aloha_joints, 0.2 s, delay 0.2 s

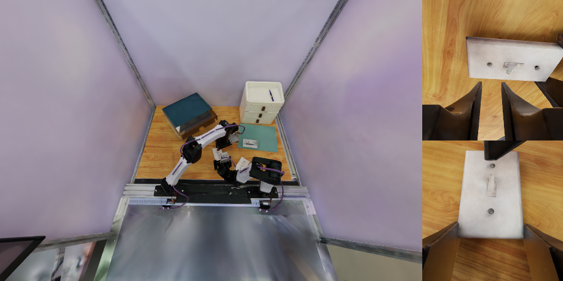R joints 73 101 23 45 52 25, 217 -32 26, 91 27 -32, 29 -96 1, 70. L joints -49 140 132 -82 0 20, 296 -18 66, -1 1 -100, -94 -35 1, 19. Camera -158 25 954, 50 1 -86, 2 -100 0
[-0.862, 2.445, 2.295, -1.428, -0.002, 0.356, 0.23, 1.268, 1.755, 0.406, 0.792, 0.907, 0.445, 0.81]

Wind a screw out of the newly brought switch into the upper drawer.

[-0.857, 2.419, 2.188, -1.345, -0.007, 0.358, 0.22, 1.268, 1.755, 0.406, 0.792, 0.907, 0.445, 0.66]
